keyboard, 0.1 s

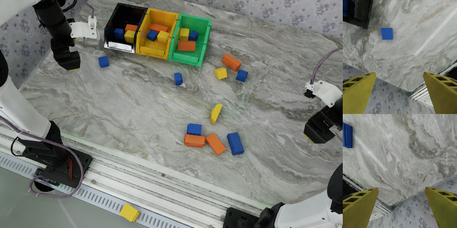R 398 576 249, 0 100 0, 82 0 57, 92. L -306 582 495, 0 100 1, 27 1 -96, 92. Camera 704, 0 90 44, 100 0 0

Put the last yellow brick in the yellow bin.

-
